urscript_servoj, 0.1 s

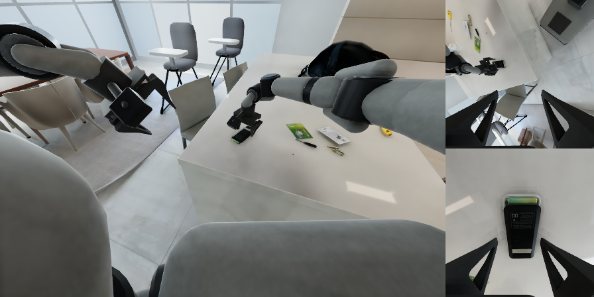R joints -71 7 -67 -43 -17 -20 -74, 608 -50 28, 0 -1 -100, 69 73 -1, 77. L joints -77 106 -60 -129 5 -42 -53, 360 203 264, 27 -44 -86, -50 70 -51, 79. Torso joints 640. Base. Camera 63 61 459, 71 -1 -71, -2 -100 0
servoj([-1.2391, 0.1284, -1.1708, -0.7506, -0.3019, -0.3507, -1.2942]) # right
rq_move(37) # right
servoj([-1.3387, 1.8431, -1.0528, -2.2460, 0.0928, -0.7248, -0.9297]) # left
rq_move(30) # left
set_torso([0.640])
set_base([0.000, 0.000, 0.0000])

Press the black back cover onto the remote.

servoj([-1.2318, 0.1204, -1.1610, -0.7347, -0.3162, -0.3572, -1.2893]) # right
rq_move(35) # right
set_base([0.000, 0.000, 0.0005])
